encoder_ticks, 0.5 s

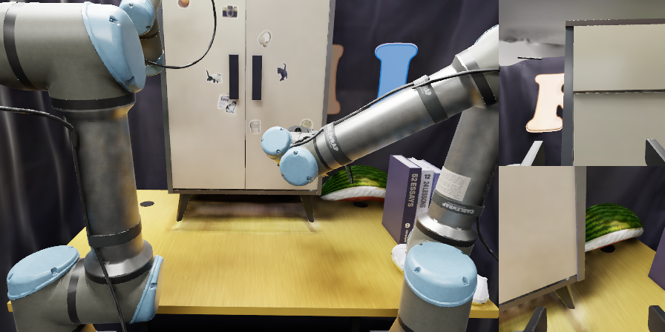R joints -27 -82 -131 -60 29 93, 491 -206 254, 77 -44 -46, -49 -87 2, 87. L joints -88 -84 -94 30 88 -2, 530 236 836, 84 -1 54, -1 -100 0, 88. Camera -558 -3 582, 96 -1 -28, -1 -100 1
1740,1121,559,1360,2380,3103,87,1049,1089,977,2384,3051,2029,88

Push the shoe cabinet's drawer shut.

done
